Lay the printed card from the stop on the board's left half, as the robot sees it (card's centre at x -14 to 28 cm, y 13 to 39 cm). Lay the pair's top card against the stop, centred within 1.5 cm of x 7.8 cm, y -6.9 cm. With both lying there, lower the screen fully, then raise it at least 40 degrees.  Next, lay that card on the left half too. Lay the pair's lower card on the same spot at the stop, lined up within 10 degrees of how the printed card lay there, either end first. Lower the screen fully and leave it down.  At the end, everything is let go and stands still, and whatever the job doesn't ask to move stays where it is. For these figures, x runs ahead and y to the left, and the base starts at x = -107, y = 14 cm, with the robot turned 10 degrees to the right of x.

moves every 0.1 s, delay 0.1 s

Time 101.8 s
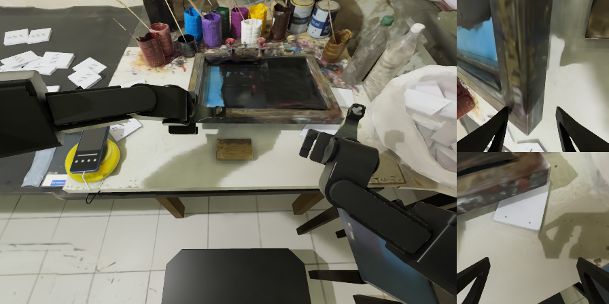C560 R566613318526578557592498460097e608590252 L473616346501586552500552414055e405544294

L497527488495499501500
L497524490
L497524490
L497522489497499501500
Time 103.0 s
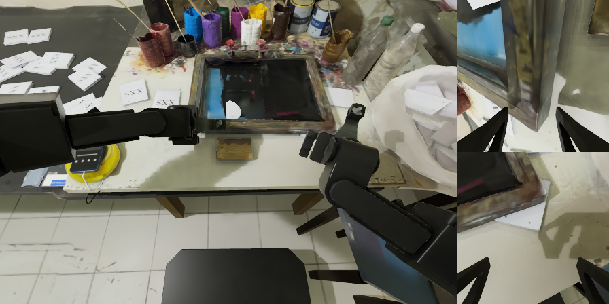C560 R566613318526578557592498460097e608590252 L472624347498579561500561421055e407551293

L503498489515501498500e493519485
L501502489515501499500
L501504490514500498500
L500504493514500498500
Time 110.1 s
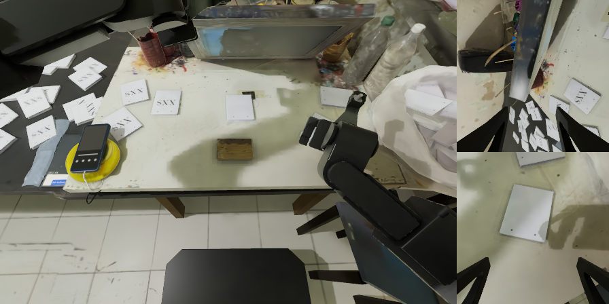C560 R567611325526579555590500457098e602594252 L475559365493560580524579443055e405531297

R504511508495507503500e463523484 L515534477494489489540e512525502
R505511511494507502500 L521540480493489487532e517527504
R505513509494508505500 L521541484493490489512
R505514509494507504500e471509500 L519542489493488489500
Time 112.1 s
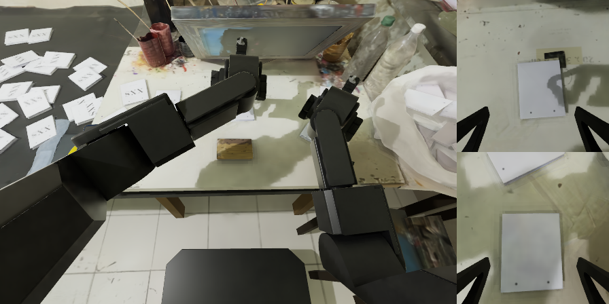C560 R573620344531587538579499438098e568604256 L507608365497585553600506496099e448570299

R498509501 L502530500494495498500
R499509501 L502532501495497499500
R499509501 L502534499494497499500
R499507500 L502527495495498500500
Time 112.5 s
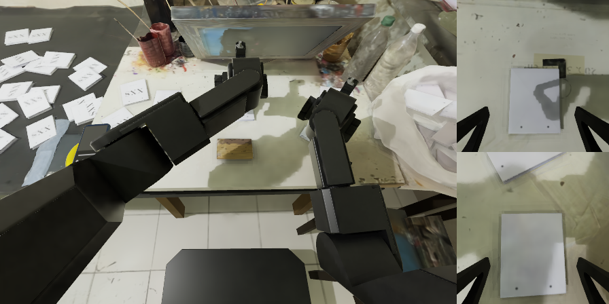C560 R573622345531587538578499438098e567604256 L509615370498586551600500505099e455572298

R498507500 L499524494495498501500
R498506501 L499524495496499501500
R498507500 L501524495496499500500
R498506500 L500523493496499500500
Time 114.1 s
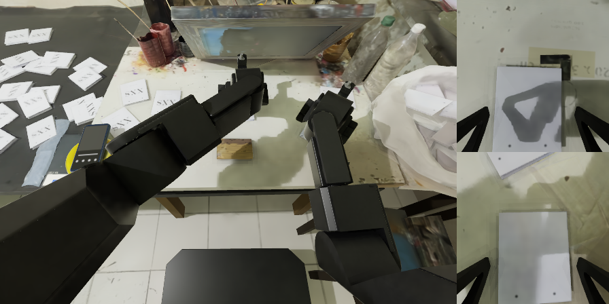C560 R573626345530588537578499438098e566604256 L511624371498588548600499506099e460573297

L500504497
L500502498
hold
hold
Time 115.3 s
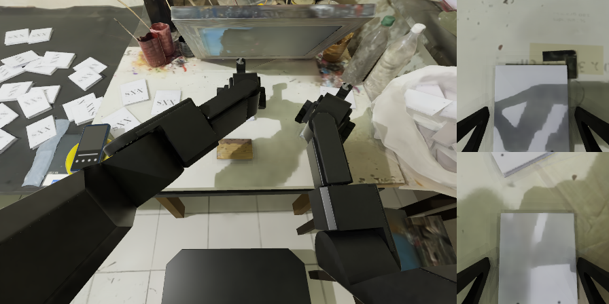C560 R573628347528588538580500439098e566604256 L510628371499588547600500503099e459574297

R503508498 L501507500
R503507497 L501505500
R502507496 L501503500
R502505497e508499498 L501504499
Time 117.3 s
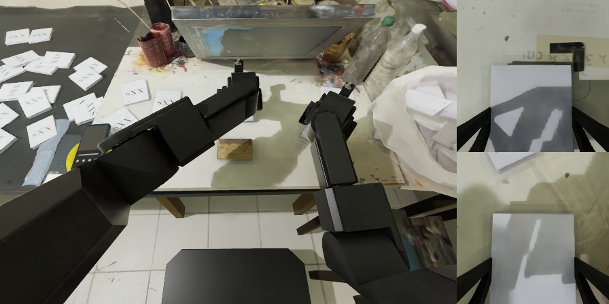C560 R574626344529589534580498440087e570603256 L509627369498590543600500505087e457572298

R499488507503500500500 L504484508504501500500
R499487507503500500500 L504484509504501500500
R499490506 L503487507503501499500
R499491506 L503492503
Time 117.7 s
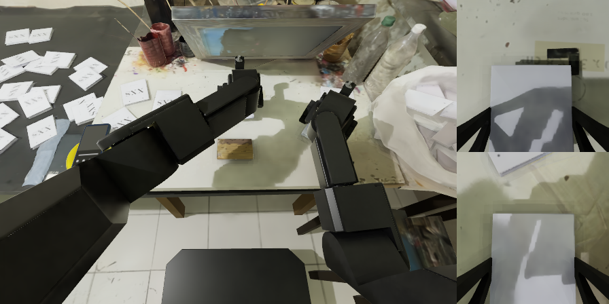C560 R574625345529589535580498440087e570603256 L509625370498589545600500504087e457572298

R499495504 L501497501
R499498501
hold
hold
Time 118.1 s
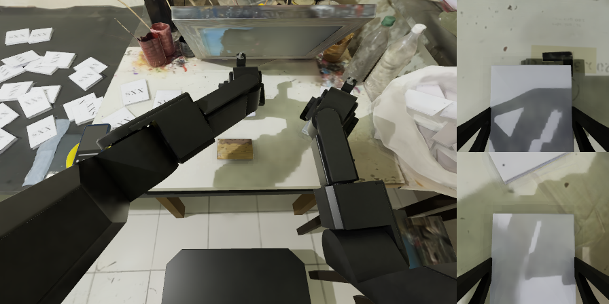C560 R574623346529588537580499440087e570603257 L510623370499589546600500503087e456571298

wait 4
R486500506500496500500 L487500494
R472500511500492500500 L473500487
R461501515500489501500 L465501483
R470502511499493501500 L481508481
R472505509498493501500 L486508479498503499500
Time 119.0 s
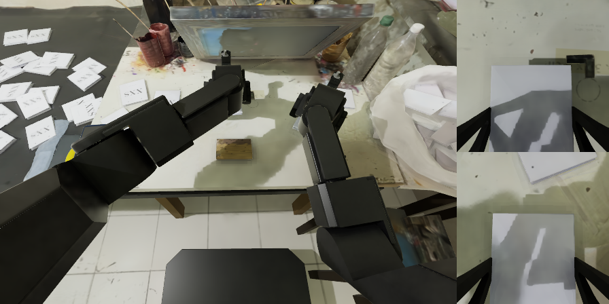C560 R564622350526587541585500448087e567602260 L498621369497588548600501505087e446572297

R470504512498491500500 L483504479499503499500
R462503514499490501500 L472504478
R471503510499493502500 L478508482
R472505508498493501500 L482507481
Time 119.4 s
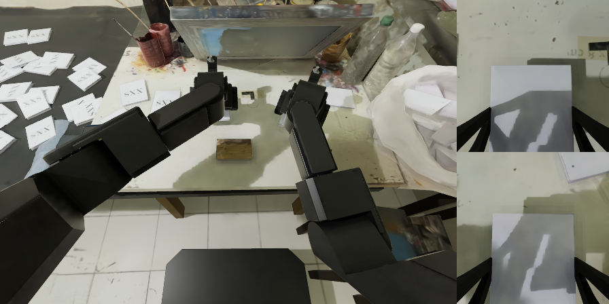C560 R554621355521587544591499458087e563601263 L488621364498588548600501504087e435574293

R469505511498492500500 L481504479
R460504514498490501500e493490519 L473504476499502499500
R470503510499492502500e499491516 L477507482
R477503510499493499500 L481505482e480508481
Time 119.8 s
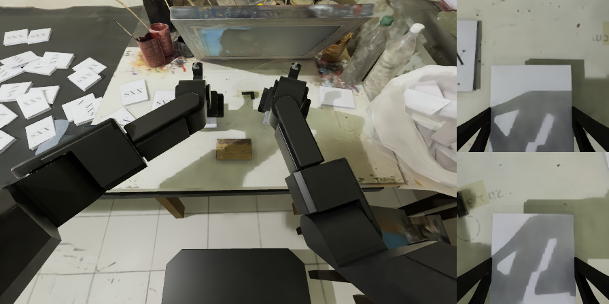C560 R541622359515588546595500469087e560599268 L478622358497588548600502503087e424575287

R473506510498492500500 L480503481e478508478
R465505513498490500500 L474505476498502498500
R471503509498493501500 L477506482
R472504508498493501500e496488517 L480503483
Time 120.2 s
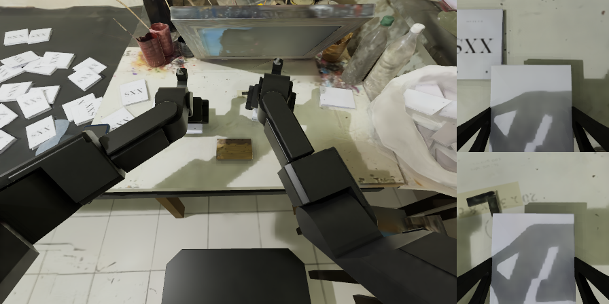C560 R531622363511587547598499479087e557596273 L468622353497587549600502501087e415576281

R470505511498492500500e497486520 L481503480498501497500
R468503514499490497500 L473506476498501498500
R479504509498494499500 L476506482
R476507505498494501500 L485506484
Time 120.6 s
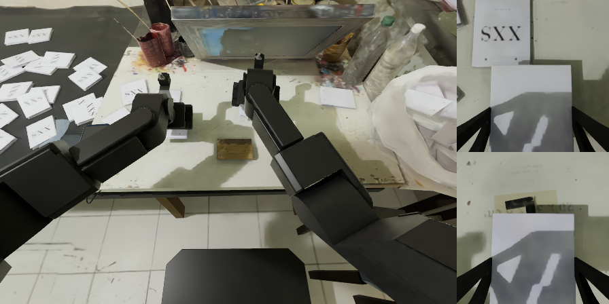C560 R520621368506587549599499490087e555591279 L457622348497588548600502501087e406575274

R476508505498493501500e496489514 L492506486498501498500
R479507506498494500500e497486516 L490509484498501498500
R486503508499495497500 L487509486e490504483
R490506505498497499500 L491508488
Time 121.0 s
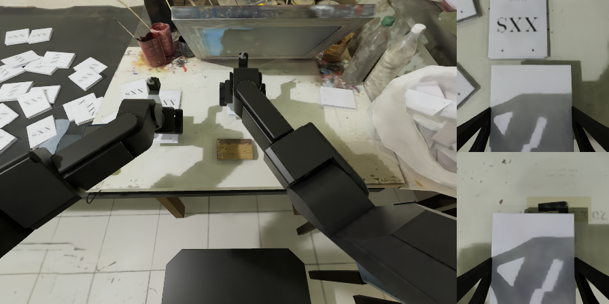C560 R511622371501587549600500499087e552588284 L452622345499587548600501500087e401574270

R491510501 L498510490
R493511499 L500511493
R495512499e502494506 L501513493
R497512499e504494507 L500515493
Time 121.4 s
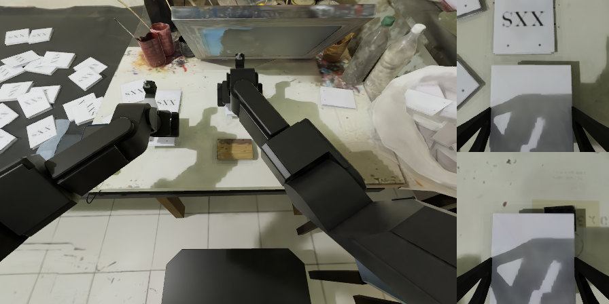C560 R508625372500588548600500501087e551586285 L450624344499587549600501500087e400575267

R502509501 L500516492497500499500
R507511502 L499517493497499499500
R506510500 L499515493497499499500
R504507499 L500512493497499499500
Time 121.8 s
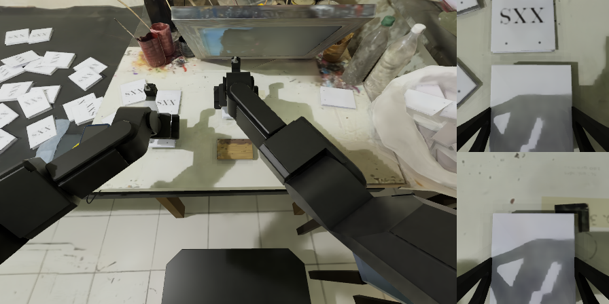C560 R507627372500587548600499502087e551585287 L450626344500587550600501499087e400575266

R503504500 L500510493497499499500
R503504500 L500509493497499499500
R503504500 L500509494497499500500
R503503500 L501509494497499499500
R503502500 L500508495
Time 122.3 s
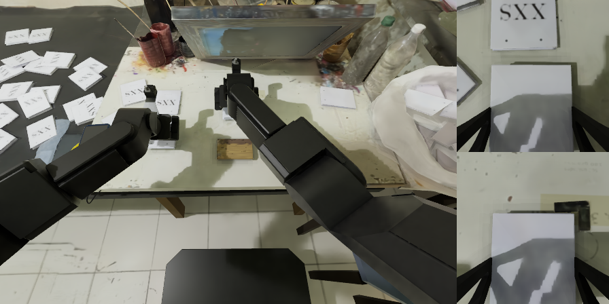C560 R507628372500588548600499502087e551585287 L450627343500587549600501499087e400576266

R502501501 L501505496
L501501499
L502499501
L502499501
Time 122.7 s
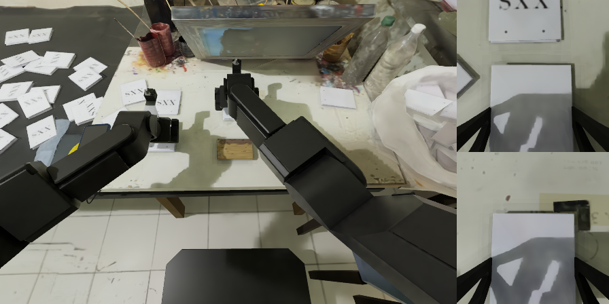C560 R507629372500588547600499501087e551585287 L450629342500588547600501500087e400576265

hold
hold
hold
R504500501
R507500502
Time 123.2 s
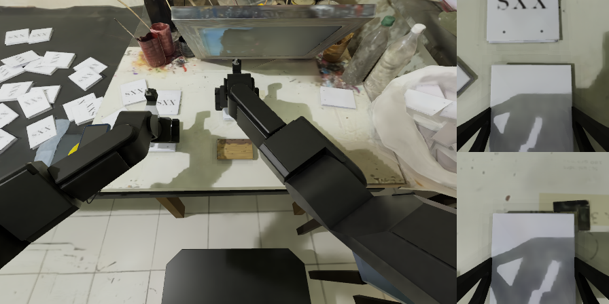C560 R507629372500588547600499501087e551585287 L450629342500588547600500499087e400576265

R509500502 L500500501
R507500502 L500501501
R502501501e506496504 L500503500
R500502501e505496504 L500504500
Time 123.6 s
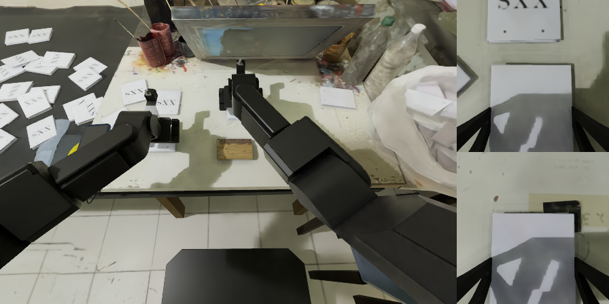C560 R510630372500588547600500501087e553585287 L450629342500588547600500500087e400576265

R501502501 L500505499
R499504499 L501506498
R498504498500499500514 L501506497499500500514
R498504498499499500514 L501505497499500500513
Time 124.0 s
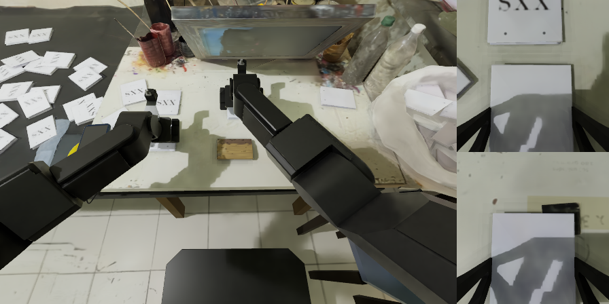C560 R511630373500588548600500501087e554584288 L449629343500588548600501500087e400577265

R498503497499500500511 L501504497499500500510
R499503498 L501503497
R497501498 L501503497
R497501498 L500502497
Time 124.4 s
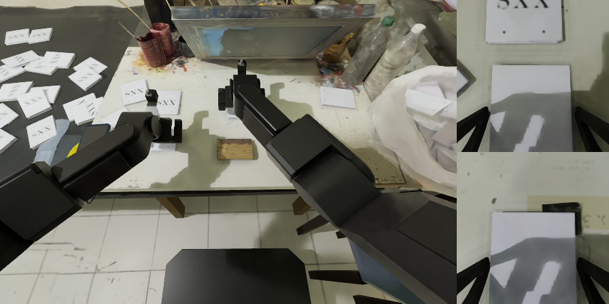C560 R511630373500588547600500501097e554584288 L450630343500588548600500500099e401577265

R498501498 L500502498
R500496495 L501486499500502501500
R502489492 L501471500501503502500
R502486492e513500500 L503462504503504502500
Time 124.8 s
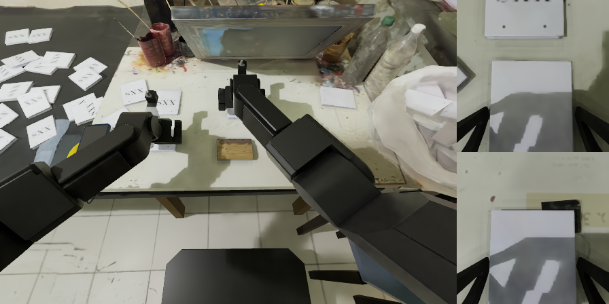C560 R511630372500589546600500500097e555584288 L450630341500590545600500500099e400576265

R504484490e517501498 L502456512507508506500
R506481488 L502456515509513511500
R506480484 L504459512507515512500
R507486477 L504460512507515512500
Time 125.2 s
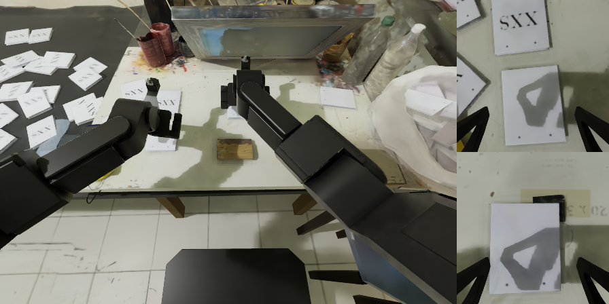C560 R513625369501589546600499500097e560584288 L450620342497588548599509491099e398572268

R510491474 L504459513508515512500
R512490475 L503460511508515512500
R512489477503499500500 L504460510508515512500
R512490477505499500500 L504460510507514512500
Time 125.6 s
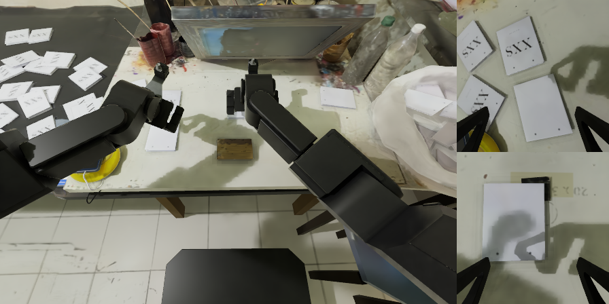C560 R518620360501589546600499500097e568588282 L452607346492583555591528470099e395562274

R514494475504499501500e527507484 L506459511507514512495
R516495474503499501500e528505484 L506459511508515512495
R518493477504498500500 L506459510508515512490
R517493477505499500500 L506459509508514512490
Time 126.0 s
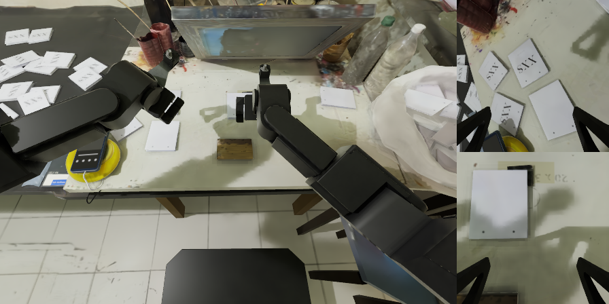C560 R525618352501586550600499500097e577591277 L455596349490578561577545455093e394554279

R516495475504499501500 L509458510508514511490
R517496475503499501500 L510458509507514511490
R519495476504500500500 L509458509508514512492
R519494477504500500500 L509457510508514512500
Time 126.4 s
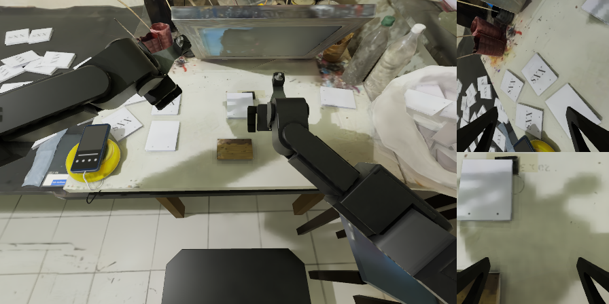C560 R531617344501584554600499500097e585593270 L458586351491574567562557446078e393547282

R518495477504499501500e526499481 L510459508507514512500
R519494477504500501500e527497481 L510458508508514512500e500464511
R519495476504499500500 L512459508508514512500e502463511
R516495475504499501500 L512459509507515512500
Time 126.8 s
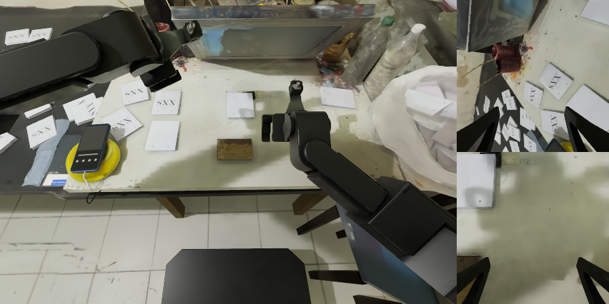C560 R541615336502581558600498499097e595593262 L463572355493567574537571440075e394536287

R516496475503499501500 L513463516507514511500
R517494479503500501500 L512468523506511510500
R514494485 L509476522505507507500
R510494489503500501500 L506480522504504505500
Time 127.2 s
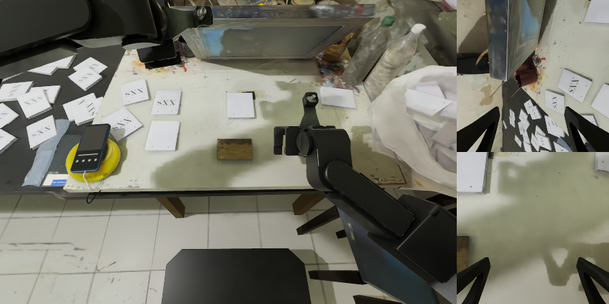C560 R547615328502579561600498500097e602592254 L468561359498562579514578439075e396526291

R507495492 L503485521504503505500
R507497491 L504484521504503504500
R506497493 L503485517504502504500
R505496494 L501486514503501503500
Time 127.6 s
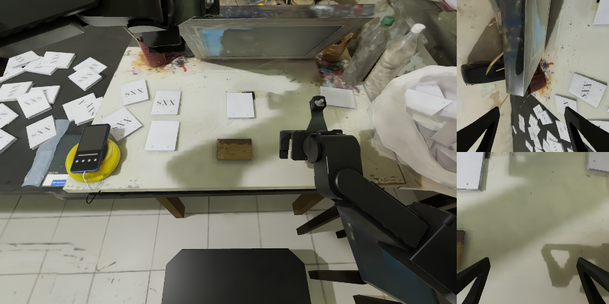C560 R549614326501578563600498500097e605592251 L471559365500560580507580440075e399523294

R505497494501501501500e508495497 L502488512503502502500
R504497494e508495498 L502488511503501502500
R502498494 L501488511503501503500
R500497495 L502487511503502503500
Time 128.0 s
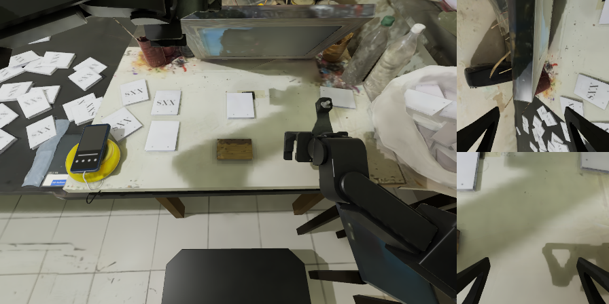C560 R552614324502577563600498498097e608591250 L472557369500560580503580440075e401521296

R501498494501499501500 L501486511504501502500
R501499495 L499487508504500502500
R500500494 L499490505
R499499496 L499490504
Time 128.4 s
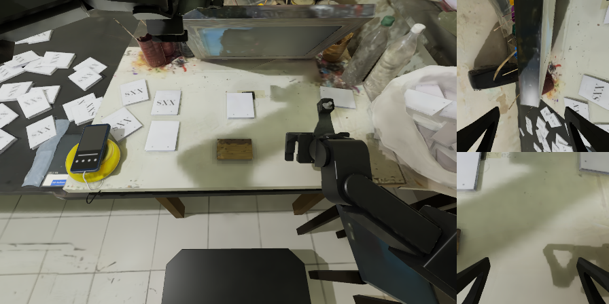C560 R552614324502577564600499499097e608590249 L473556371500559581501581441075e403520297

R499498497 L499489504
R500499497 L499489504
R499498497 L500489503
R500499497 L500492502
L500497501
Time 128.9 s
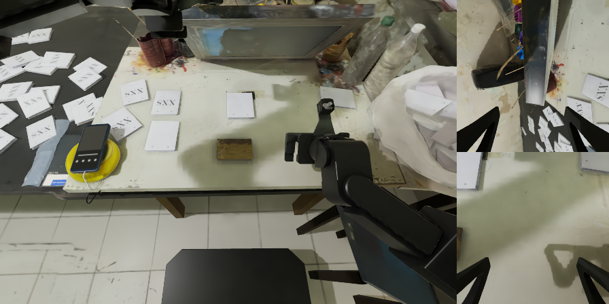C560 R552613323501577564600499499097e608590249 L472554372500557582500582443075e403519297

hold
hold
hold
hold
hold
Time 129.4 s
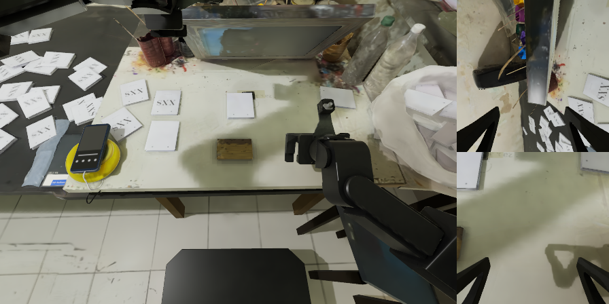C560 R552613323501577564600499499097e608590250 L472554372500557582500582443075e403519297

hold
R491501511499500500500
R482502523497500500500
R474500535497500500500
R480498529
R482501525498500499500
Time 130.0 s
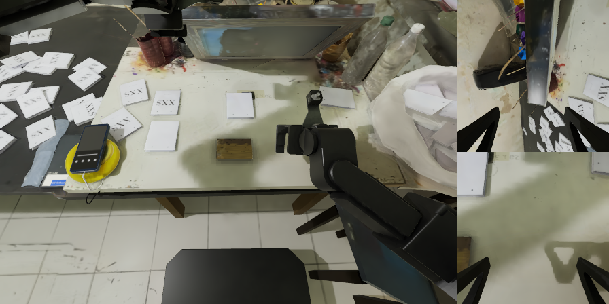C560 R546613330500579562600501499097e603591256 L472554372500557582500582443075e403519297

R480504527497500499500
R473501536497500500500
R479499526
R482502525498500499500
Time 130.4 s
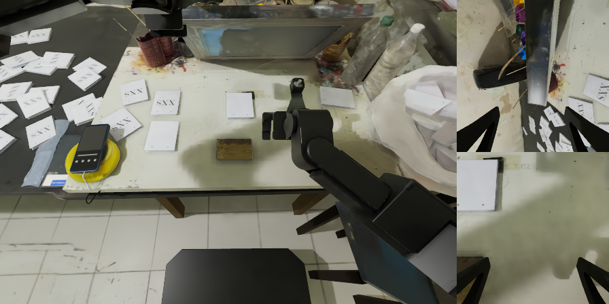C560 R539614339500581559600500499097e595591266 L472554372500557582500582443075e403519297

R480504528496500499500e479490530
R473501535496500499500e472487537
R480496527
R482501524498500500500
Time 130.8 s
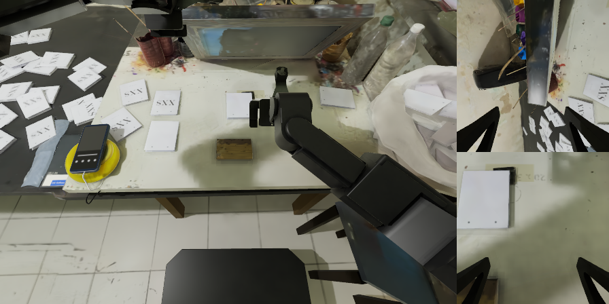C560 R531614348501583556600500499097e587588275 L472554372500557582500582443075e403519297

R479504526496500500500
R475501535496501499500
R479495528
R483499525498501500500
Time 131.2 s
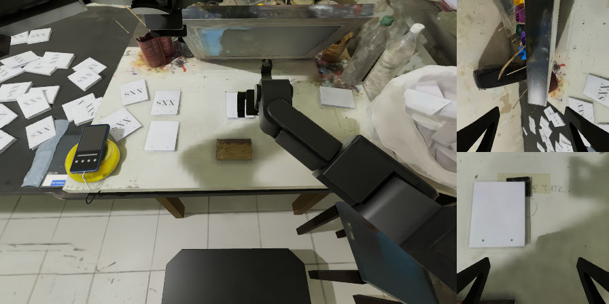C560 R523616357500586552600500500097e578586283 L472554372500557582500582443075e403519297

R482503527496501500500e476483524
R480501532496501499500e472479527
R483493526
R488505515
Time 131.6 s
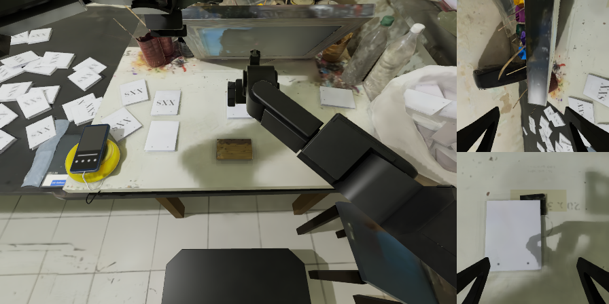C560 R517616366500587549600500499097e570581290 L472554372500557582500582443075e403519297

R492513511
R493515510
R492507508498501501500
R494504507
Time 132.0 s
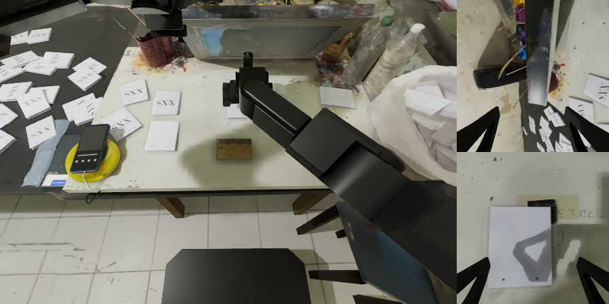C560 R515621369501588548600498500097e565580291 L472554372500557582500582443075e403519297

R497502509
R496502508
R495501507
R494501506
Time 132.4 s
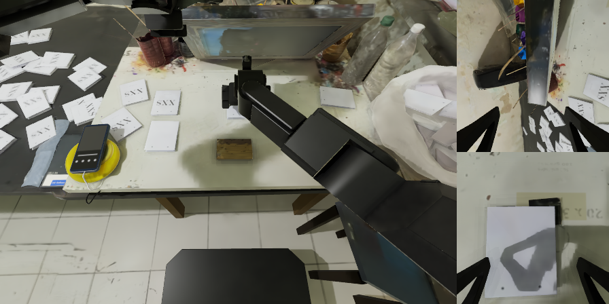C560 R514625370501588547600499499097e563580292 L472554372500557582500582443075e403519297

R495502506
R495501506
R496499505e496492507
R496496505e498492507
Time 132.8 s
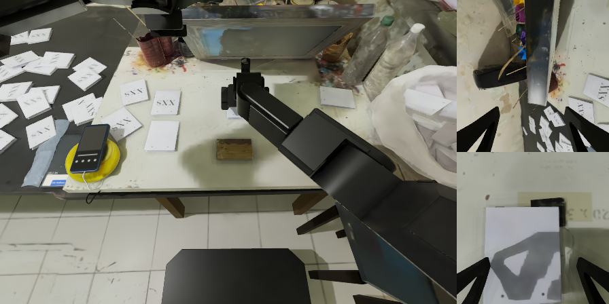C560 R514627371501588547600499499097e562580292 L472554372500557582500582443075e403519297

R499493507
R499494506
R499496505
R498496504
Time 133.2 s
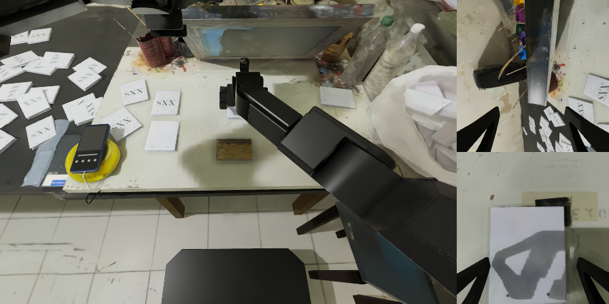C560 R512627371500589546600501500097e562579292 L472554372500557582500582443075e403519297

R500496504
R499497502
R499499501
hold
